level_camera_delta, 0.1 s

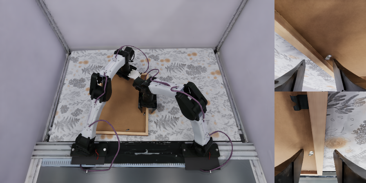R 42 938 392, -1 100 -2, 100 1 -4, 56. L -118 935 670, 3 99 11, -53 11 -84, 51. Camera 959, -2 87 49, 100 2 0

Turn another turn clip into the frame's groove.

R500500503501500500499 L498504497499501502501
